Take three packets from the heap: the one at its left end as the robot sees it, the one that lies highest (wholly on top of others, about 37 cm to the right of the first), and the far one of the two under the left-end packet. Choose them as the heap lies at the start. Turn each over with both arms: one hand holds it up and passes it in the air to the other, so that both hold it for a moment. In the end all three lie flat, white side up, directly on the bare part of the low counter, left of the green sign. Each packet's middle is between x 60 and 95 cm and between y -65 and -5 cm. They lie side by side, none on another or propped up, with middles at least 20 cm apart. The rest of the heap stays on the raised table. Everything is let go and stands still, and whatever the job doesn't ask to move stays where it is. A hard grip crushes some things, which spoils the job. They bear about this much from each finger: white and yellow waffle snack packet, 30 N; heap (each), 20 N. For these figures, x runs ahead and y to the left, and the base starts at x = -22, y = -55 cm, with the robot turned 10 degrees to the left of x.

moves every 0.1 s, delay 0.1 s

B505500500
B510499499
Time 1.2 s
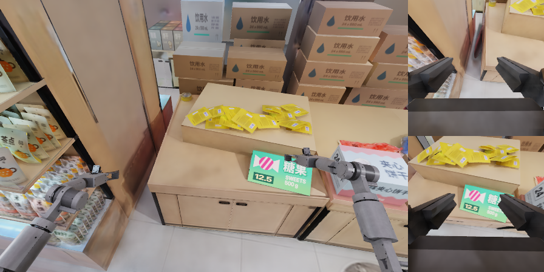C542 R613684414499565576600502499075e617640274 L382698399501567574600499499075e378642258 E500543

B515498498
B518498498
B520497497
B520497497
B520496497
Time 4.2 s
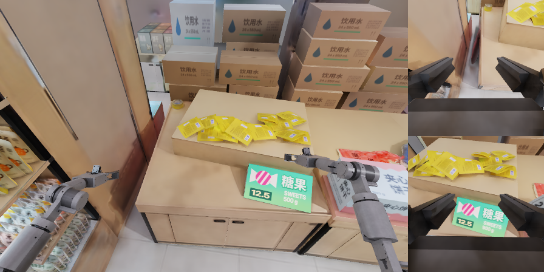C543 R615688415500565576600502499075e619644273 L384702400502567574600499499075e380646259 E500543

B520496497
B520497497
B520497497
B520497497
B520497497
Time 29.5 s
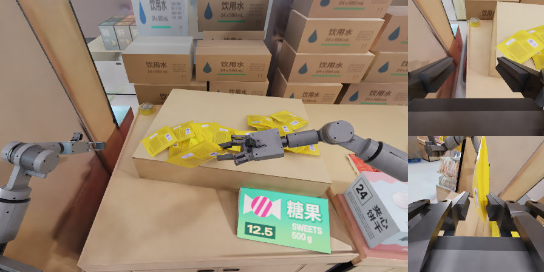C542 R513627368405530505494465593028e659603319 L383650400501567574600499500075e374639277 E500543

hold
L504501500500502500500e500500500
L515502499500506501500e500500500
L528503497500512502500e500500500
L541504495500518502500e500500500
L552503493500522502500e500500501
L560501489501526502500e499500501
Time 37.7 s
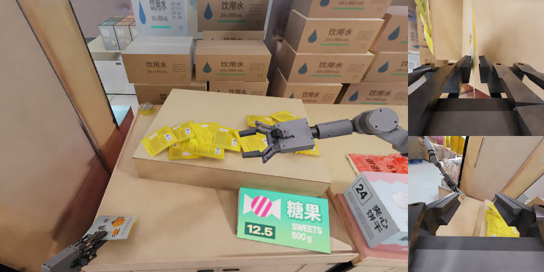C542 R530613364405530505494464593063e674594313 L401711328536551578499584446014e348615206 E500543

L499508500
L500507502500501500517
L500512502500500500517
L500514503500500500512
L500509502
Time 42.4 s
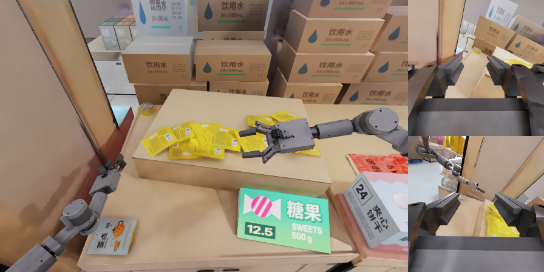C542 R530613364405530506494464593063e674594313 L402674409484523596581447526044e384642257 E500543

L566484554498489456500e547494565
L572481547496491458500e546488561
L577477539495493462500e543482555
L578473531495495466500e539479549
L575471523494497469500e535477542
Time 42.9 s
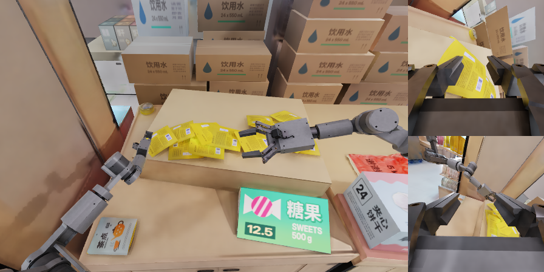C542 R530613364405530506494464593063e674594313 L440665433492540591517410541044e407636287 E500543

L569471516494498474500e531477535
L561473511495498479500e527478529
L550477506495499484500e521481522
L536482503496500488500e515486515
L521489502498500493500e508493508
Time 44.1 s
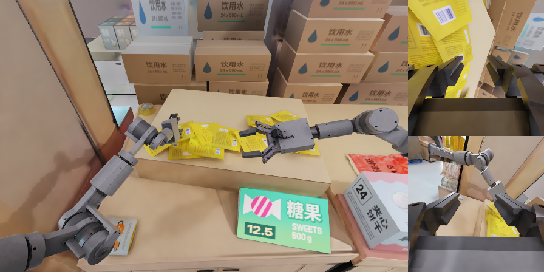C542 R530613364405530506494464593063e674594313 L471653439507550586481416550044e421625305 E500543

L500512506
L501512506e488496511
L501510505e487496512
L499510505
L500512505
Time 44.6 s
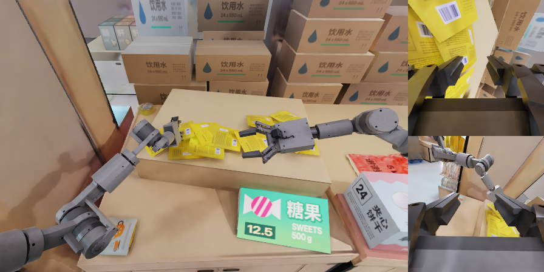C542 R530613364405530506494464593063e674594313 L471659441507550586480416551044e418623308 E500543

L500512506
L500512506e495495509
L500510505e494495509
L495508503
L491508501
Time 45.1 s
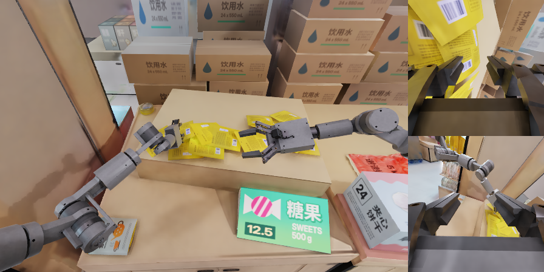C542 R530613364405530506494464593063e674594313 L471664444507550586480416550044e416622310 E500543

L493506500
L492505500
L489506500
L487507500
L487507500e485503501
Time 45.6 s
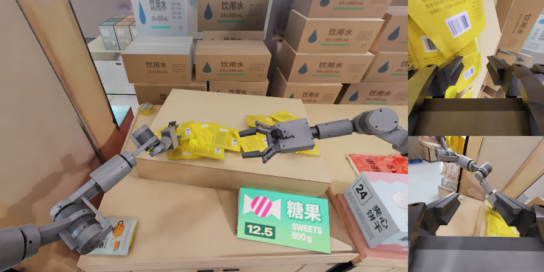C542 R530613364405530506494464593063e674594313 L466668444507550586480416550044e412623309 E500543

L487506500e486503501
L487505500
L487506500
L486507500
L486506499
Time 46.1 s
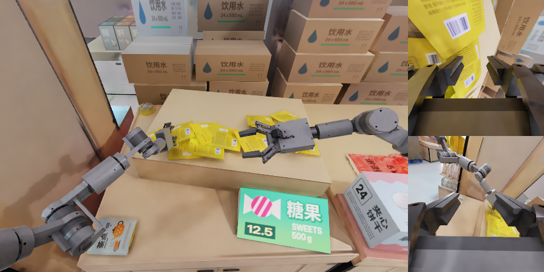C542 R530613364405530506494464593063e674594313 L459670444508549587480416550044e407625309 E500543

L487506500
L487506500
L486505500
L486505500
L486505500
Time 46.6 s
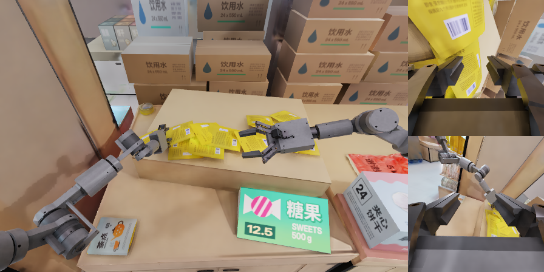C542 R530613364405530506494464593063e674594313 L452673444507550586480416550044e402627307 E500543

L488505500
L494494494
L500483488e500508488
L498474483e499510485
L496468479
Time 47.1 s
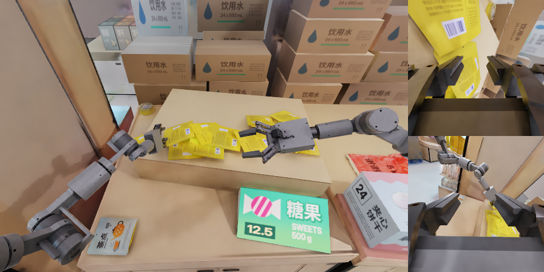C542 R530613364405530506494464593063e674594313 L449666440507550586480416550044e399629304 E500543

L497482487
L498498497
hold
hold
hold
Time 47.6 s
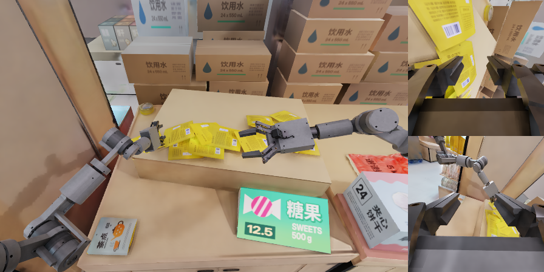C542 R530613364405530506494464593063e674594313 L448661436507550586479416550044e394631300 E500543

hold
L491500502502500501500e492501499
L467501508507500503500e471503495
L441502510511501505500e447504489
L428505504514504507500e428500483
L428511492513509509500e416493477
L437521476509514511500e413483472
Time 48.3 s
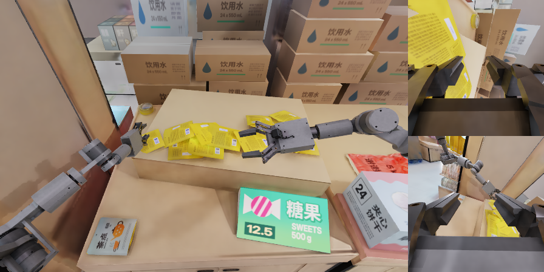C542 R530613364405530506494464593063e674594313 L419663438510533594491406533044e369629294 E500543

L449530462504517510500e419475471
L461537452498518509500e430471473
L472534454495515507500e448473479
L482522469496510504500e469482487
L492510488499504502500e488493495
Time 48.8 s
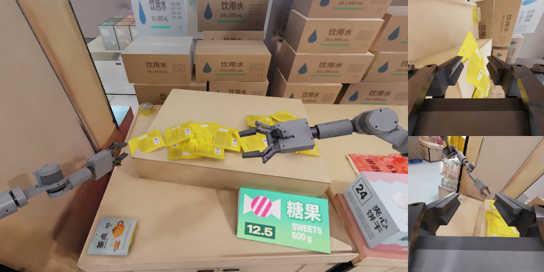C542 R530613364405530505494464593063e674594313 L401678417531536588513407534044e338619282 E500543

L498502498
hold
hold
hold
L502505504
L503510507
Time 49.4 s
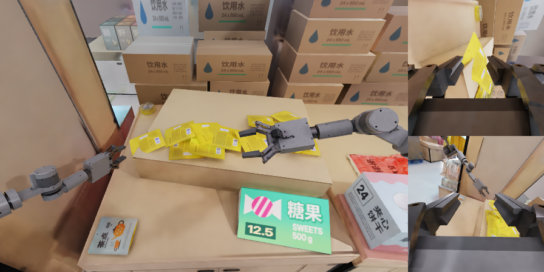C542 R530613364405530505494464593063e674594313 L401679417532536588513407533044e337618282 E500543

L505510508
L505510508
L504510508
L504510508
L504510509
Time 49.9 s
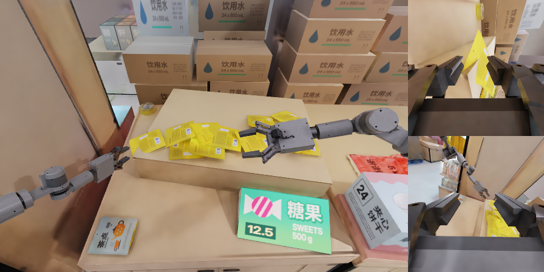C542 R530613364405530505494464593063e674594313 L403685421532536588514407533044e343622284 E500543

L504507511
L506502512
L506500513
L506501513
L506501513
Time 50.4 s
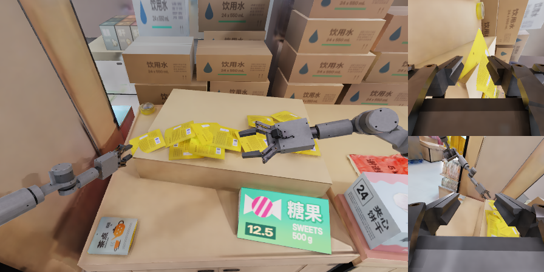C542 R530613364405530505494464593063e674594313 L405687428531536588513407533044e348624289 E500543

L506501514
L504500509
L504499509
L505500512
L504493508503500499500
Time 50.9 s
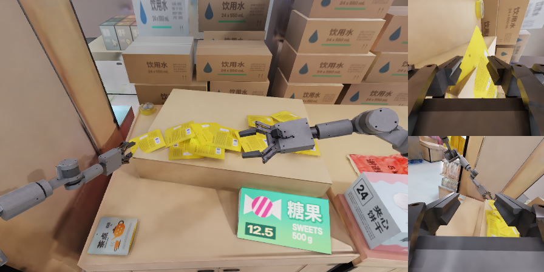C542 R530613364405530505494464593063e674594313 L408687434531536588513407533044e354626291 E500543

L502487502505500498500
L500485499507499495488
L500482500509499492488
L502484498508499491478
L502483499508499491488
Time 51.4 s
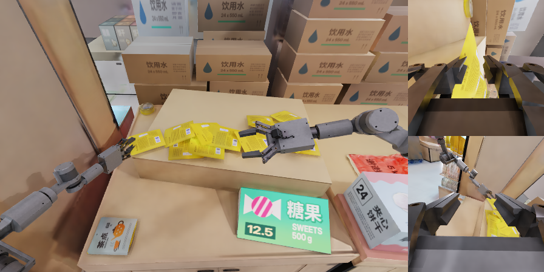C542 R530613364405530505494464593063e674594313 L408678435533520592503402520026e366634285 E500543

L501485500507500494481
L502487500505500497489
L501488499503500498495
L500489498502500499500
L498483494502500499500
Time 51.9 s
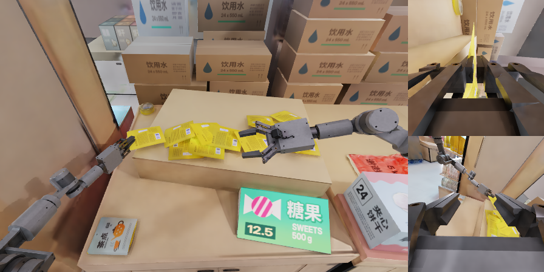C542 R530613364405530506494464593063e674594313 L408671434534509594498401511005e373638280 E500543

L496478490502500499500
L493476482502500499500
L491474476502500499500
L494487485
L497498496
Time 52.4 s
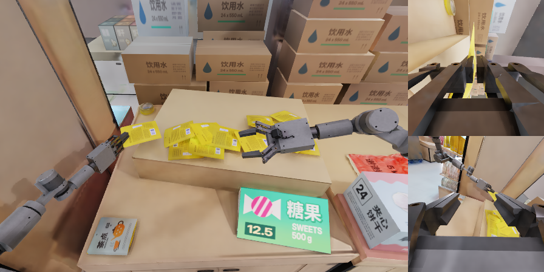C542 R530613364405530505494464593063e674594313 L405659426534505594496400507005e366638272 E500543

hold
hold
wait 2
L506493501502502502500e499499503
L525472504507507507500e495496511
L550447505514514513500e490491523
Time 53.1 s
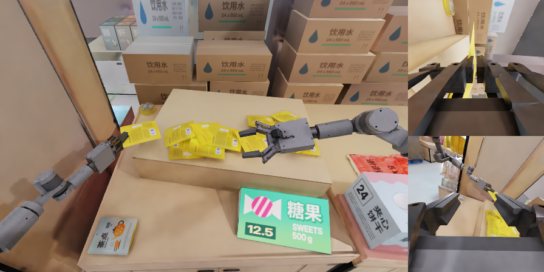C542 R530613364405530505494464593063e674594313 L410655427538503592501400503005e363636275 E500543

L571429500520521520500e486485533
L586424487524526525500e482479540
L594430470528528530500e480473544
L593445454530530533500e478467546
L582467441531531535500e478462545
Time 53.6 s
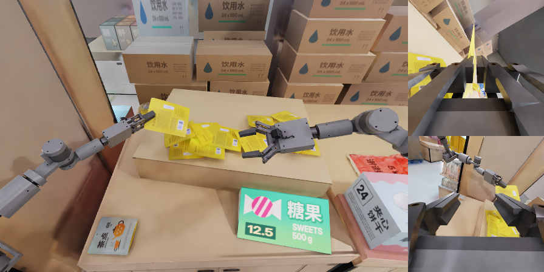C542 R530613364405530505494464593063e674594313 L457619416579497561536421450005e354624293 E500543

L565490435530529536500e478459541
L545512435528527536500e479457536
L523528441526525535500e481457530
L503537450523523532500e483460524
L489539462520519528500e485464518
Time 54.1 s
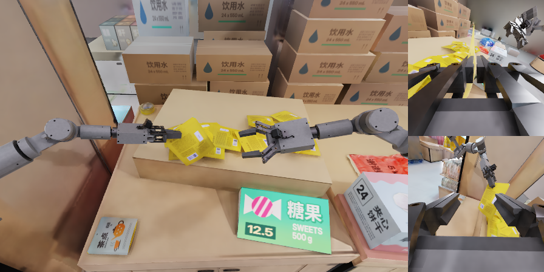C542 R530613364405530505494464593063e674594313 L478627382591536522529484406005e344604311 E500543

L483534474515514523500e487470513
L482526483511510517500e491478509
L488515492507506510500e495487505
L495505498502502503500e498495502
hold
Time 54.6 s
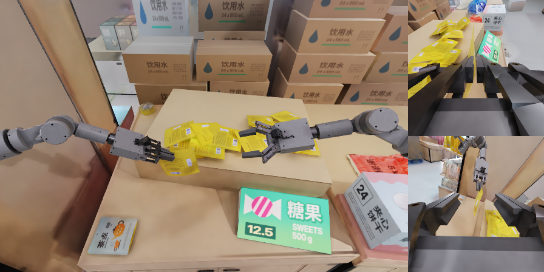C542 R530613364405530505494464593063e674594313 L472638373581556516514507401005e339592316 E500543

hold
hold
hold
R498503502e497502502
R494510510498500500500e490507506
R488520518496500501500e481514510
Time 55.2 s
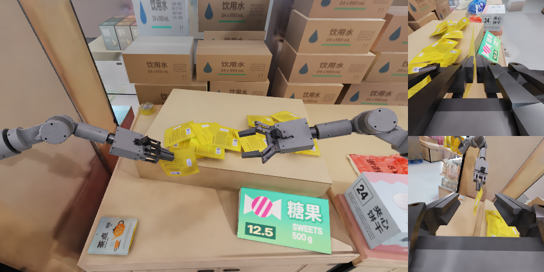C542 R529616366405530505494465593063e670596314 L472638373581556515514507401005e339592316 E500543

R482530523495501501500e472520512
R477539523493501501500e465523513
R473547520493500501500e460524513
R469553514492499500500e455525513
R467556507492498499500e452523511
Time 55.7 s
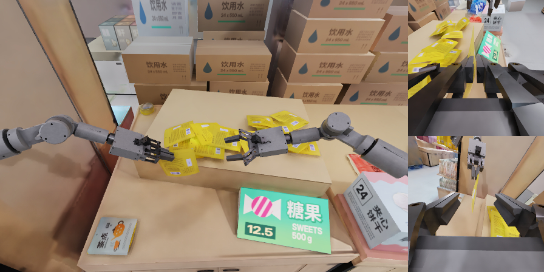C542 R517638378405530503495476597063e653607320 L472638373581556516514507401005e339592316 E500543

R467555500492498499500e454521508
R469551495493498499500e457518504
R474543491495498498500e463514502
R480532491496498499500e472510501
R488519494e483505501
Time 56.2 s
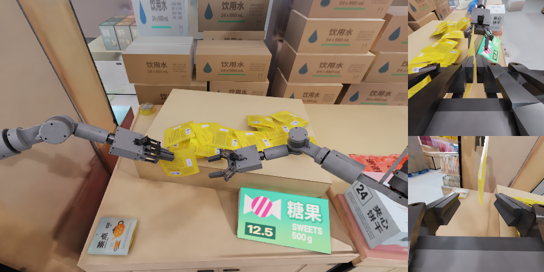C542 R503663376405532496491486599063e634615322 L472638373581556516514507401005e339592316 E500543

R495507497e494502500
hold
hold
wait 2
R485487502499499499500
R470474505
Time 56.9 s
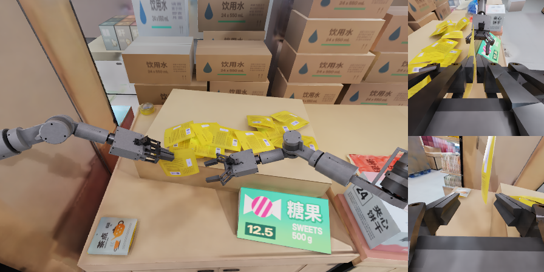C542 R500664375406534494490489599063e629615324 L472638373581556515514507401005e339592316 E500543

R465469503501499500487
R466469501501499500487
R481484500500499500460
R496496500501499500462
R501501500500500499473
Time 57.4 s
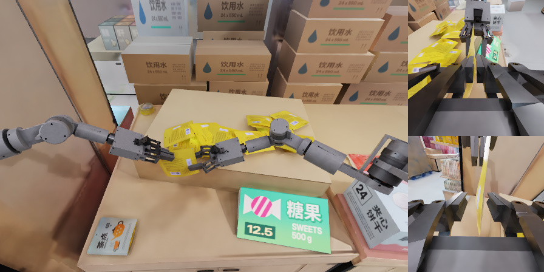C542 R486652376406533493489488599018e622611329 L472638373581556515514507401005e339592316 E500543

R500501500500500500493
Re498504497
hold
hold
hold
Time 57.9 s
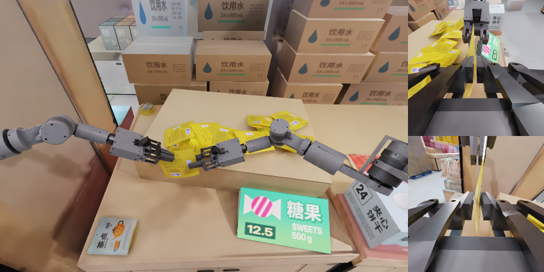C542 R487652376406533493489488599014e622611329 L472639373581556515514507401005e339592316 E500543

hold
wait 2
L499500500500500500540
L499498500500500500540
L489489497500500500530
L478481496500500500511
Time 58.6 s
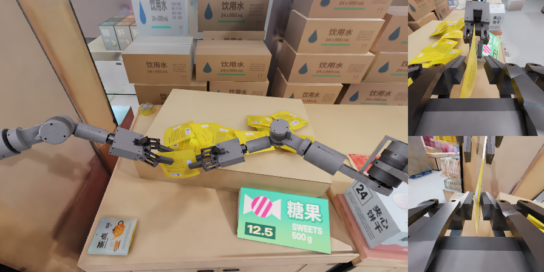C542 R487652376406533493488487599014e622611329 L470636373581556515514507401043e336590315 E500543

L468473495
L462467493
L477481496
L494496499
hold
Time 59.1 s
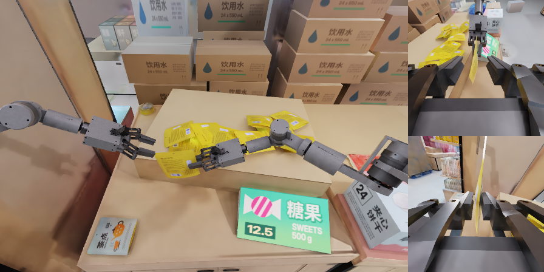C542 R487652376406533493488488599014e622612329 L457625371581556516515507401044e327583310 E500543

hold
hold
R499504501501500499500e500501499
R496516501506500498500e496505496
R492531501513500496500e491511492
R490545499517499494500e485516488
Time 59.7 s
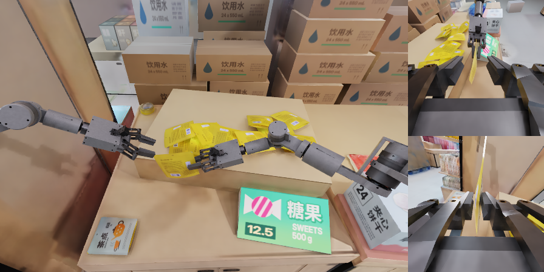C542 R485659377407536497488478597014e619614327 L457625371581556516515507401044e327583310 E500543

R488554497522497492500e480519484
R485559494526496491500e477521480
R484561490528494490500e476522477
R483559485530492490500e474523473
R482553482531491490500e474522471
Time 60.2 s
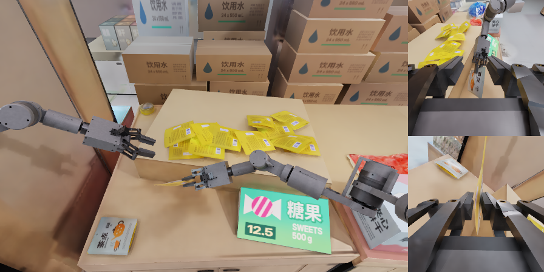C542 R477689374414549511472435571014e608624316 L457625371581556516515507401044e327583310 E500543

R482547479530490490500e475520470
R481538477530488490500e475517470
R480530475528488491500e477515471
R481522475524489493500e480512473
R483516479520491494500e484509477
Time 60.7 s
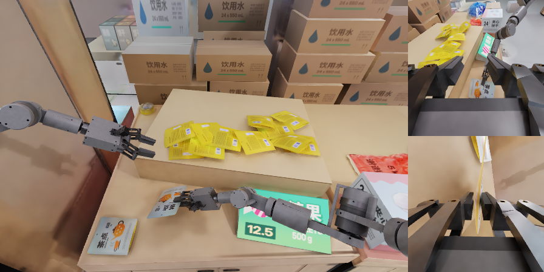C542 R468709362419554523449416520014e597633302 L457625371581556516515507401044e327583310 E500543

R487510483514494496500e488506483
R492505489508496498500e494504490
R497502496503498499500e498501497
hold
hold
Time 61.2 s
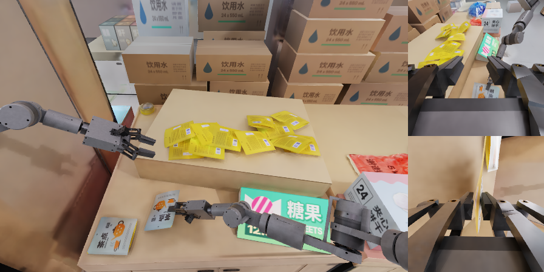C542 R464712357420554525445416505014e593635296 L457625371581556516515507401044e327583310 E500543

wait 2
R500506500
R500513500
R500514500
R500507500
R498506500500500501516
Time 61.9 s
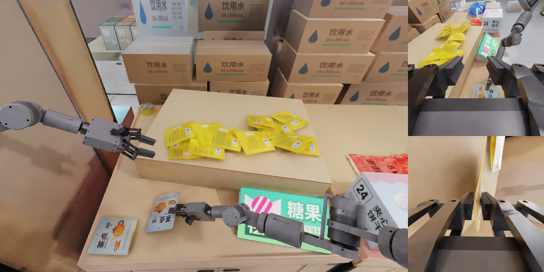C542 R464716357420554525445416505014e590634297 L457625371581556516515507401044e327583310 E500543

R497512500500500500516
R498512501499501500512e485498496
R497511500500500501518e483498494
R496512499498501501517
R496510500498502501512
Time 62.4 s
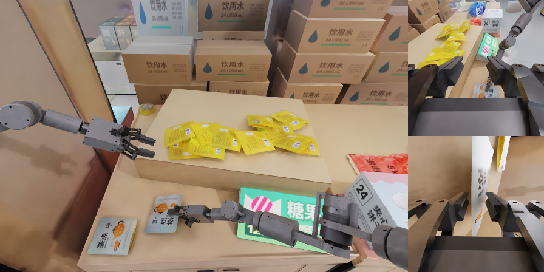C542 R464724357420554525445417504042e586633297 L457625371581556516515507401044e327583310 E500543

R504505498
R510501495
R514501496
R510501497
R510501497
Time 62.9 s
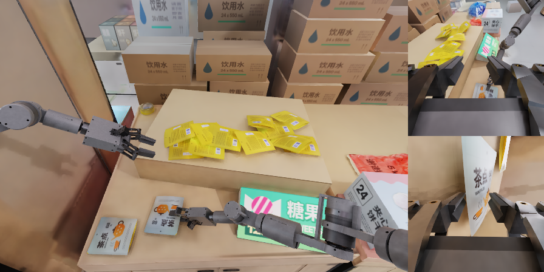C542 R467724356419553526446416505044e589634296 L457625371581556516515507401044e327583310 E500543

R513500496
R514501496
R510501498e509505493
R513488496e521508488
R520475493
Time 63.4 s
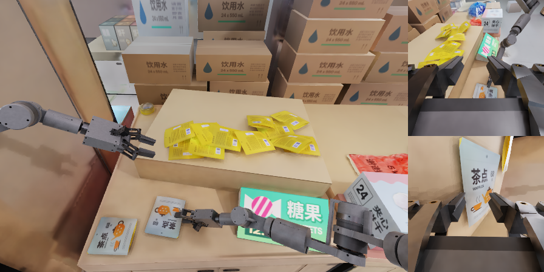C542 R473721353419553525447416506044e598637292 L457625371581556516515507401044e327583310 E500543

R519466495502498499520
R516460497501499499520
R511467498501500499515
R508475499
R504488499
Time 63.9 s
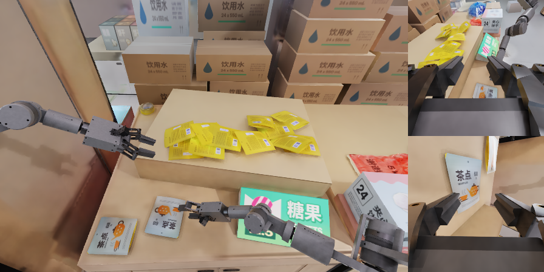C542 R480703351419553525446416505063e609641285 L457625371581556516515507401044e327583310 E500543

R501498499
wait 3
L501501502e501501501
L503502507499497499500e502502501
L506503513497494496500e503504501
L509506518497492494500e504506501
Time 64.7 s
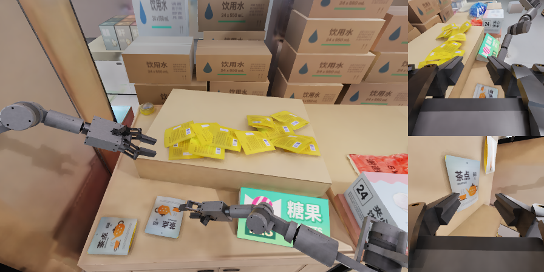C542 R480703351419553525446416504063e610641284 L459625373582554518518505402044e328585310 E500543

L510508524496489493500e506508501
L511509528494488491500e507510502
L511510530494487490500e509512502
L510512531494486489500e509513501
L509513532494485487500e510514500
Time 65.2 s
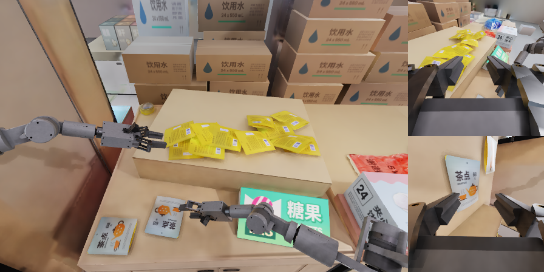C542 R480703351419553525446416504063e610641284 L464630389585542533541490409044e332590311 E500543

L507513531494485486500e511515500
L505514528494486486500e511516499
L503513525494486485500e512517499
L502512521496488484500e512517498
L501511516496489484500e513516498
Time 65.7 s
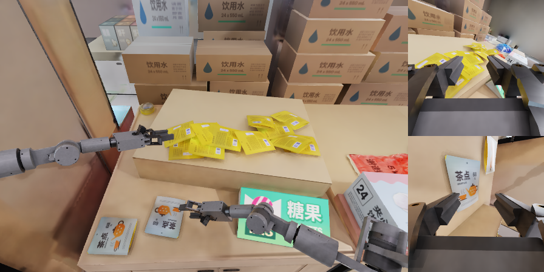C542 R480703351419553525446416504063e610641284 L466637404582522553557466425044e338598310 E500543

L501509511496491483500e513518496
L501506505498493484500e513519494
L500505499498494485500e512516495
L499503495498495485500e511514495
L500502492499497485500e511514495
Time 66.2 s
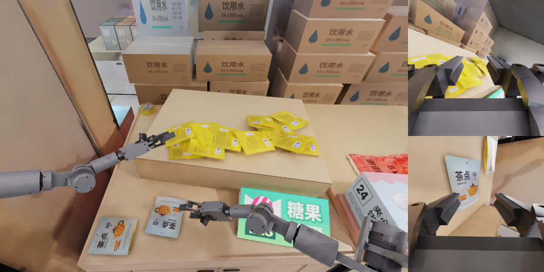C542 R480703351419553525446416504063e610641284 L466640407577500564553444436044e345606309 E500543

L500500490499498486500e510513495
L500499488499499488500e508510496
L500498488500500490500e507509496
L500499489500501492500e506507496
L500499492500501494500e504505498
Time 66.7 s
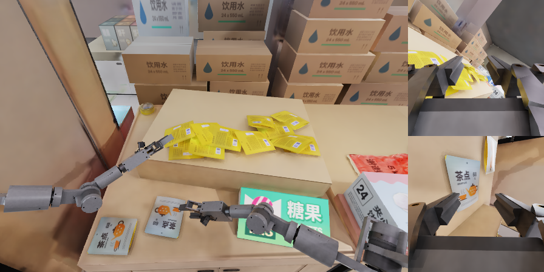C542 R480703351419553525446416504063e610641284 L466639401575484565540433438044e349611307 E500543

L500499495500500497500e502503499
L500500498e500501499
hold
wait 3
L500498503500499499500e502501500
L499492512500496497500e507504501
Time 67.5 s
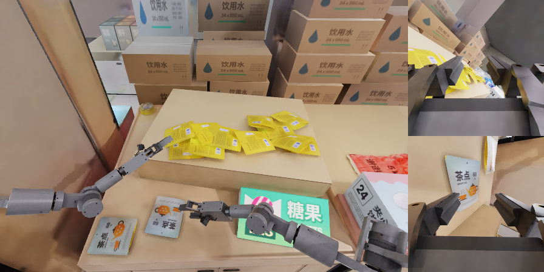C542 R480703351419553525446416504063e610641284 L466639400574482565538431438044e351613307 E500543

L498485524500492494500e513507502
L495480535499488492500e519510503
L492478541497485490500e524512502
L489480544495483488500e529514502
L486487545492482487500e534514502
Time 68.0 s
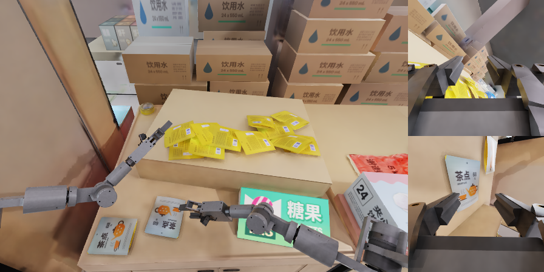C542 R480703351419553525446416504063e610641284 L462629419553475581540423450044e362618307 E500543

L485497542489481486500e537514501
L486507537486481486500e541514500
L490520530483482485500e542513499
L497532520480484485500e543511498
L506540510478487487500e541509496
